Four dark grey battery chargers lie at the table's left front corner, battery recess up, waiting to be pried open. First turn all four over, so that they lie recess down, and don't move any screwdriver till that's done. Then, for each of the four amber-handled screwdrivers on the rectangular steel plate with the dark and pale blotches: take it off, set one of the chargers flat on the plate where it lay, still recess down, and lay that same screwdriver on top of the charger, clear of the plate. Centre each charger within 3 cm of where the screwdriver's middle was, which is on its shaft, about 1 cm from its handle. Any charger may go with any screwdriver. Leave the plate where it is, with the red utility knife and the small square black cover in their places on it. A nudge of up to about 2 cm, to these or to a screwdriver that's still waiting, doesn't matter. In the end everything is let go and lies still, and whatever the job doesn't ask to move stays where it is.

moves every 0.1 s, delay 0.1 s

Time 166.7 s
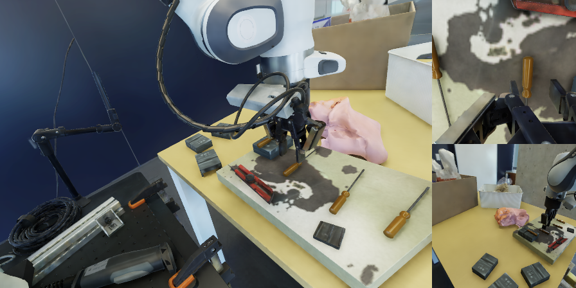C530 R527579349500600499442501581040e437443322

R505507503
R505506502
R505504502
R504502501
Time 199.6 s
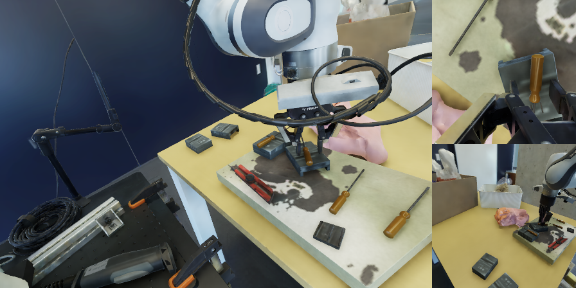C530 R538578351501600500402501520040e446447314

R507478462500520502500
R508485457500523502500
R508492456500524503500
R508496456500524503500
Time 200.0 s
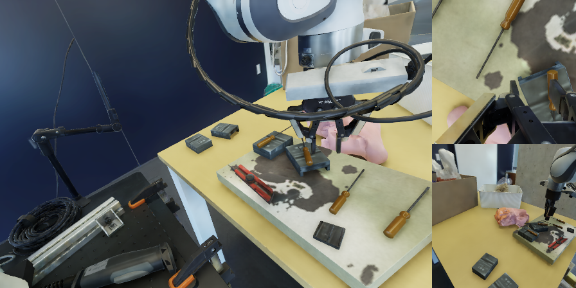C530 R543573340502600500407502536040e445445312

R508497458500525502500
R510498459501525502500
R511500460501525502500
R512501460501525502500
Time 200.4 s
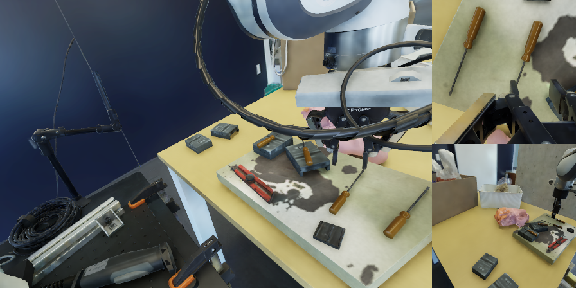C530 R548572325502600500419502559040e447445308

R513504460500525502500
R512505463500523503500
R509505474500518503500
R507509480501515503500
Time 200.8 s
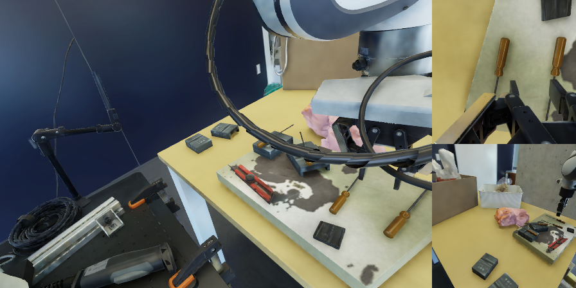C530 R552573313502600499434502575040e449447306

R506511484501513502500
R505512485501512502500
R504511486500511502500
R503509489500509502500
